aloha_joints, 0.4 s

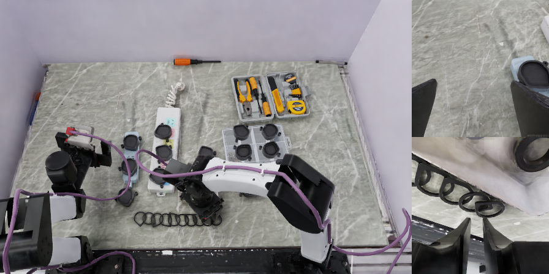R joints 62 109 71 -53 0 24, 129 -31 32, 0 -1 -100, 61 -79 1, 15. L joints 7 78 10 58 15 9, 345 311 106, 98 -13 -17, -15 -98 -10, 88. Camera -160 -4 976, 51 -2 -86, -1 -100 1
[0.125, 1.369, 0.174, 1.006, 0.256, 0.159, 1.00, 1.081, 1.909, 1.243, -0.921, 0.001, 0.422, 0.17]

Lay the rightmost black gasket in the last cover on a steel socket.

[0.125, 1.369, 0.174, 1.006, 0.256, 0.159, 1.00, 1.084, 1.932, 1.213, -0.868, 0.001, 0.408, 0.18]
